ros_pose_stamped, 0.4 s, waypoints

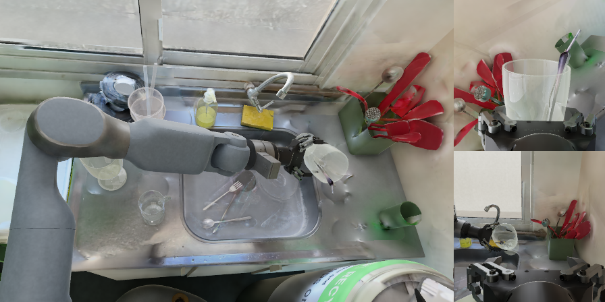R 303 -453 273, 89 37 -27, 38 -92 1, 103. L 585 -235 138, 41 -87 -27, -69 -11 -72, 85. Camera 142 59 863, 45 -4 -89, 26 -95 18
right_pose: {position: {x: 0.3034, y: -0.4530, z: 0.2727}, orientation: {x: -0.781, y: -0.158, z: -0.593, w: 0.116}}
right_gripper: {position: 0.1032}
left_pose: {position: {x: 0.5850, y: -0.2348, z: 0.1375}, orientation: {x: 0.441, y: -0.663, z: 0.599, w: 0.089}}
left_gripper: {position: 0.0855}

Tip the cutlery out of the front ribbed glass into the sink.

left_pose: {position: {x: 0.5808, y: -0.1838, z: 0.1110}, orientation: {x: 0.338, y: -0.723, z: 0.602, w: -0.002}}
left_gripper: {position: 0.0646}
